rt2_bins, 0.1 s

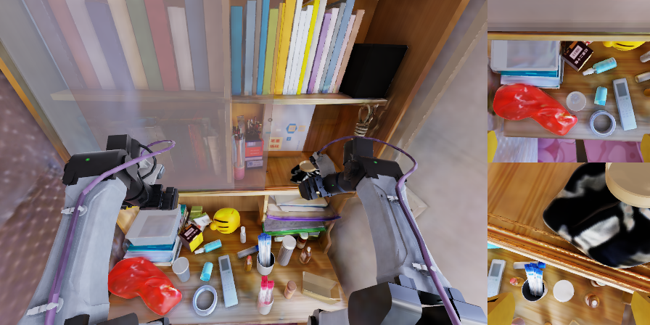R 336 -244 477, 64 23 -74, 33 -94 0, 75. L 276 257 475, 47 2 -88, 0 -100 -2, 93. Camera -83 21 872, 82 -5 -57, -4 -100 3

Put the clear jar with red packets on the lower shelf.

0 123 132 120 128 126 138 47 128 128 128 128 128 128 0
